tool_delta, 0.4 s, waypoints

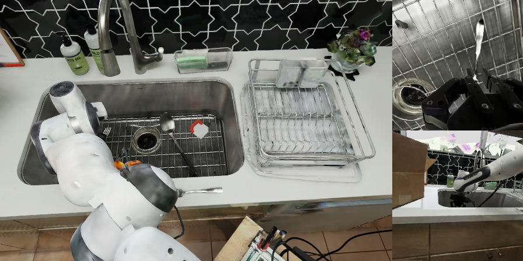R -403 898 484, -7 100 2, -95 -7 31, 25. Camera 741, 1 86 52, 100 -1 0

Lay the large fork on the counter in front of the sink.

R499510542497500501500
